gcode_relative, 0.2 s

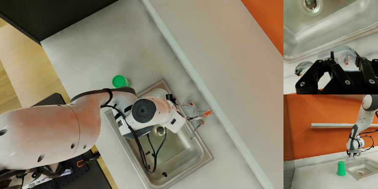R 665 -113 203, 41 -20 -89, 45 90 0, 49. Camera 510 -63 965, 7 12 -99, 86 -51 0

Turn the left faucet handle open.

G91 G1 X-2.8 Y-1.8 Z0.0 A0.2 B0.2 C0.0 S49.7
